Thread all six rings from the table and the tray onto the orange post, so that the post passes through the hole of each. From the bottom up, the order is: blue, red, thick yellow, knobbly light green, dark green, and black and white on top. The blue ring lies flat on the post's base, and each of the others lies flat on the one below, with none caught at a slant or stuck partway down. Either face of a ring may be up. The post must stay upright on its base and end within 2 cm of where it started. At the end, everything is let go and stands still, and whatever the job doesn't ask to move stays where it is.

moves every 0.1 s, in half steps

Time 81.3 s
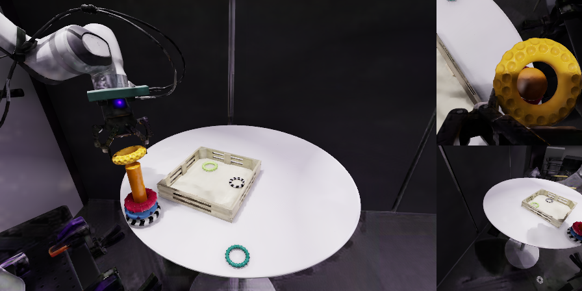C529 R442582377521589460412499452084e382457314

R504502499
hold
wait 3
R501510503
R504522506
R504534506
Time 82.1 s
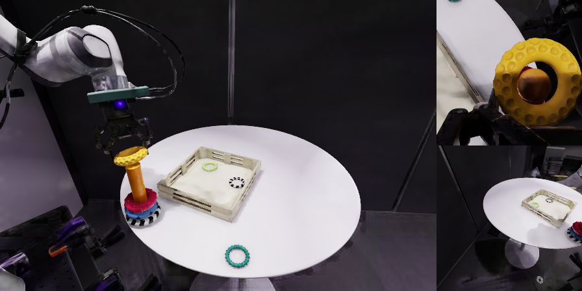C529 R443583377522589461412501452084e383457315

R503544505
R503548505
R503548505
R503552503
R503554503
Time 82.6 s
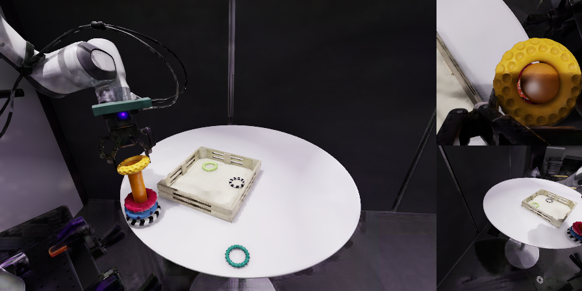C529 R443591378523589461412501452084e388458319

R503562503
R503570503
R501576503
R501580503
R501578503
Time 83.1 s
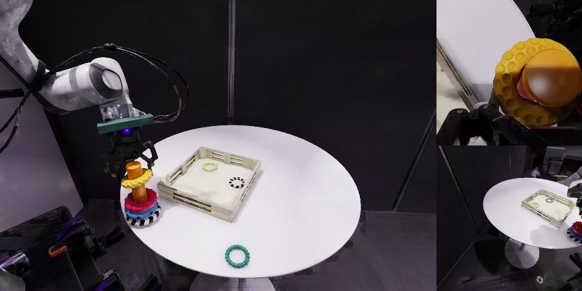C529 R443602378523589461412501452084e394460325

R501576503
R498564499
R495554496
R499536497
R500520500
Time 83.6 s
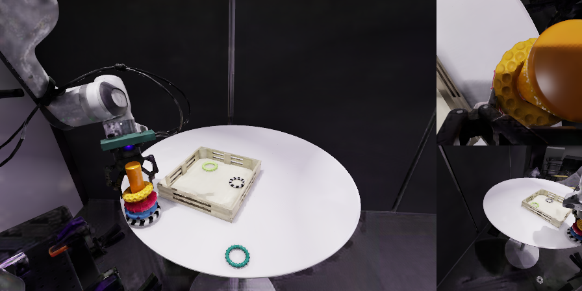C529 R442613377522589460412500452084e402463331

R501508503
R503502503
R503502503
R503502503
R503502503
R503502503
R503502503
R501502503
hold
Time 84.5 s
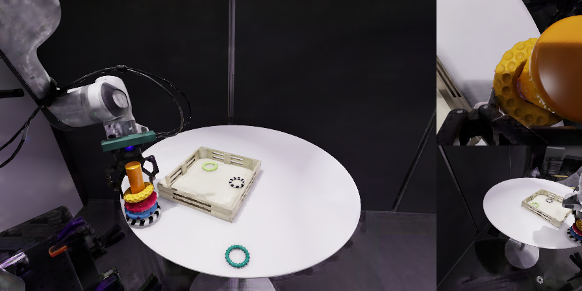C529 R442614377522589461412501452084e403463332

hold
hold
hold
R498502499497500501504
hold
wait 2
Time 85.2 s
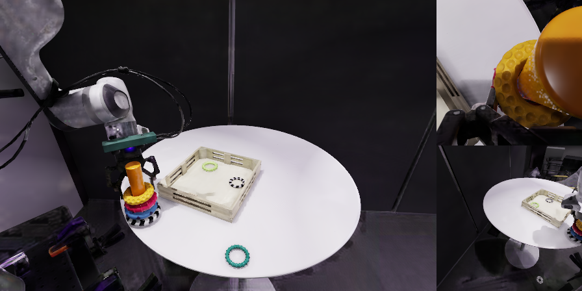C529 R442615377521589460412500453088e404464333

R501494498
R503492497
R501492496
R501492498
R501492498
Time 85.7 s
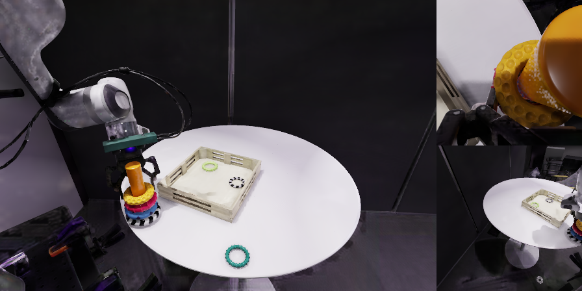C529 R442615377521589460412499453088e404464333

R501494498
R501494498
R501494498
R501496498
R499496497
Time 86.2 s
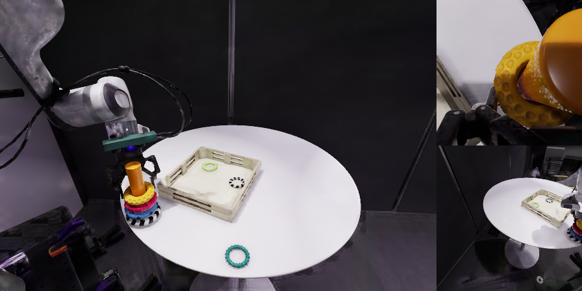C529 R443614377521589460412500453088e404464333

R499498497
R497500497
R497502497
R497502497
R497502497
hold
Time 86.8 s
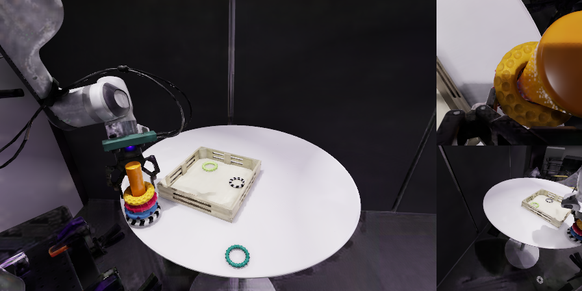C529 R442614377522589459412500453088e403464332

hold
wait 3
R494500513
R489500521
R478490539
R471480556
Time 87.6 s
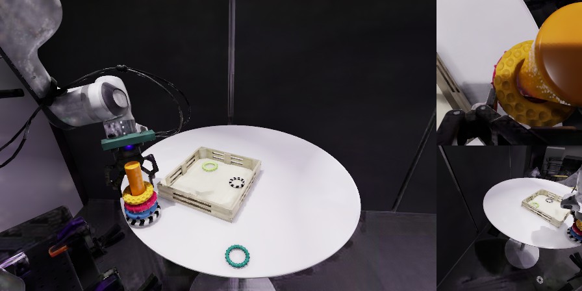C529 R441614378522589460412500452088e403464332

R474482590504506501500
R478488617508510501500
R523502634516520501494
R565518640522528503494
R604530636525536506495
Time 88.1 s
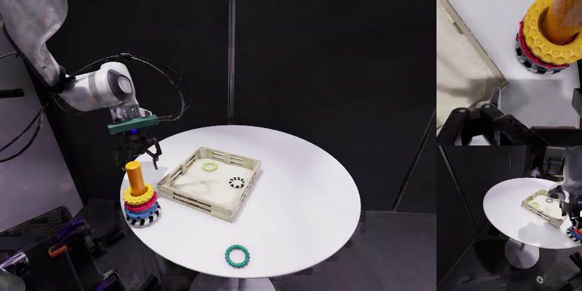C529 R443608398521593468410506457081e405466336

R630540634528540510500
R641548634532542513500
R643550632532542513500
R643550634531540515500
R642550636531538515500
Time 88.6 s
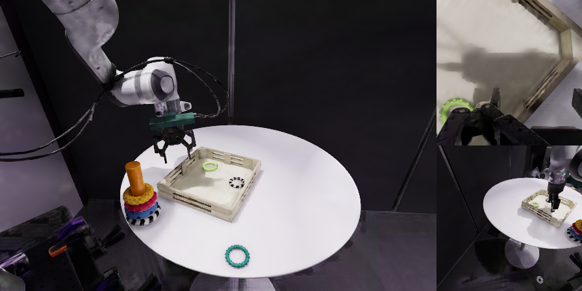C529 R469610419511598484402508481081e420475343

R638550635528534516500
R636550630528534516500
R612550611522528516500
R592550590516522514500
R556546561509514511500
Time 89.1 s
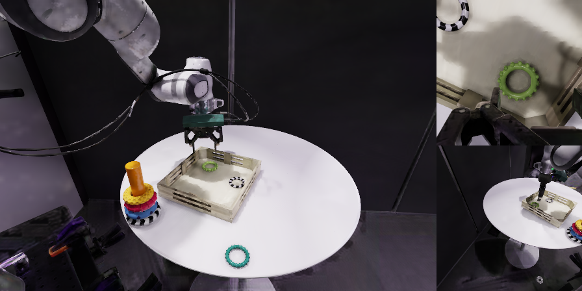C529 R491612438503600499400503499081e433489348

R526540536501508509500
R508536522497504508500
R498530512498502506500
R495528509498502506500
R494528506496502505500
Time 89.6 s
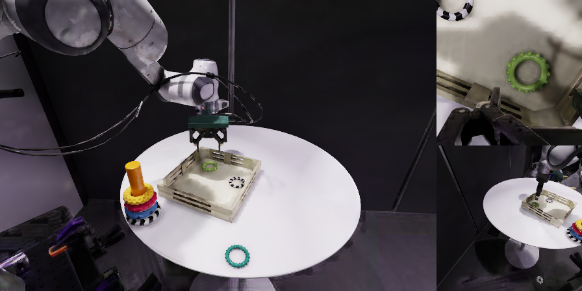C529 R493614441501600501400501502081e436493350

R496528505
R499522504
R501512503
R504504499
R505496497
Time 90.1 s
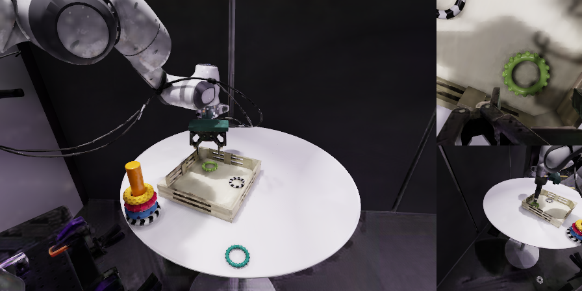C529 R492617442499600500400499502081e437496352

R503494497
R501494496
R499496496
R497496495
R497496495
R497496497
R497496497
R497496497
R499518496500494500500
R502540494500488500500
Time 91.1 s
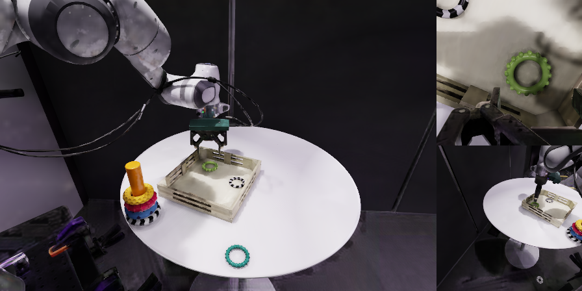C529 R493617441500600499400500501081e437497352

R502564494500490500500
R503582499502492501500
R504580506
R507570511505498497500
R509556516506498496500
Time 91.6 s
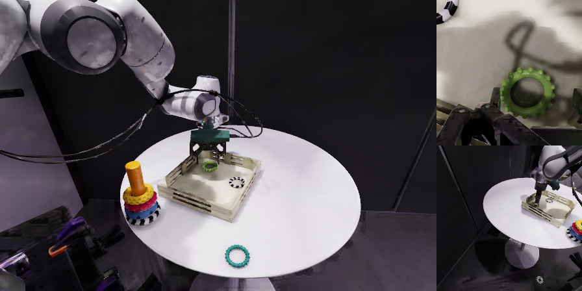C529 R492628439498600498400498498081e439501354

R513546517506498496500
R513532517504498495500
R515524518504498495500
R515518518504498495500
R515516518504498495500
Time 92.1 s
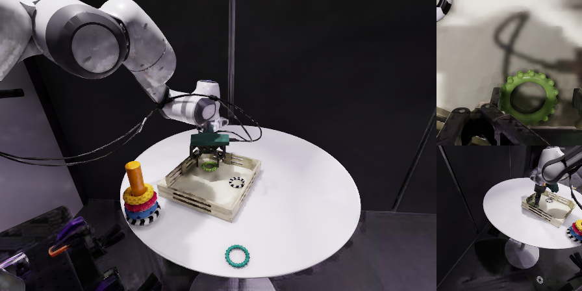C529 R491630439498600498400497498081e439502354

R515516518504498495500
R513516517504498495500
R512516515
R508514509
R504508506
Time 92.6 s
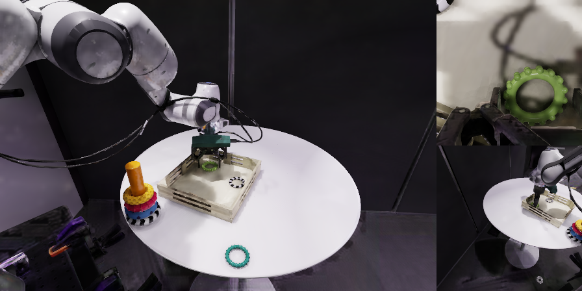C529 R493633441500600499400500496081e440504355

R501500503
R499496502
R497496501
R496498501
R496498499
hold
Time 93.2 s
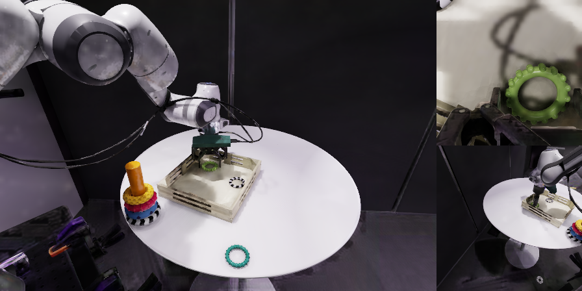C529 R493633441500600499400500496081e440505355

hold
hold
hold
hold
R499498497500500500465
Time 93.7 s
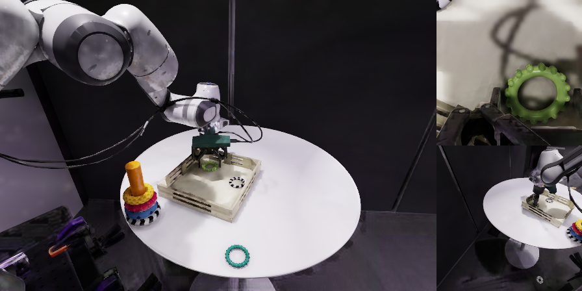C529 R493633441500600499400500497080e440505355

R499498497500500500465
R499498497500500500467
R496502494499500502477
R496506492499500502481
R496506492499500502482
R496506492499500502482
R496506492
R496506492
R496506492
R498504493
R498504493
R497504495
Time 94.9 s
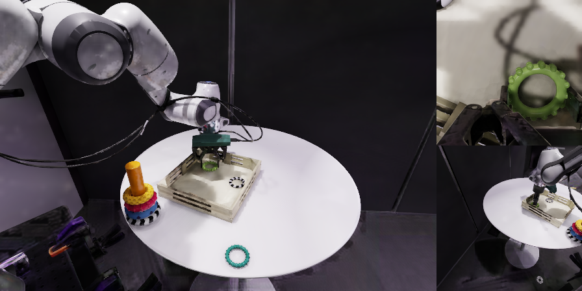C529 R494632442500600500400500497065e440505355

R497506495
R497504495
R497504495
R497504495
R497478495
R497450495
R479412470
R458376448
R431352416
R410342392
